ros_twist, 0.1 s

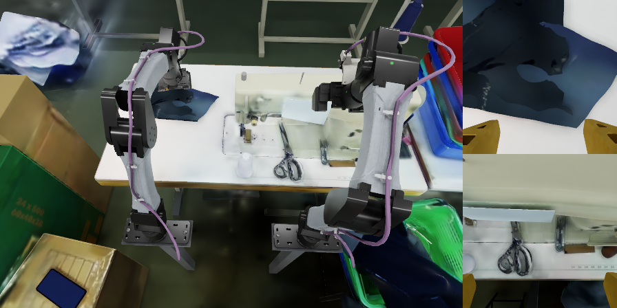R 274 -270 307, 47 1 -88, 0 -100 0, 93. L 480 214 147, 41 6 -91, 14 -99 0, 57. Camera -195 -9 838, 50 2 -86, 4 -100 0

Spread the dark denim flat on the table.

right_twist: {linear: {x: 0.000, y: 0.000, z: 0.000}, angular: {x: 0.00, y: 0.00, z: 0.00}}
right_gripper: {position: 0.093}
left_twist: {linear: {x: 0.074, y: -0.026, z: -0.074}, angular: {x: 0.01, y: 0.05, z: 0.08}}
left_gripper: {position: 0.051}
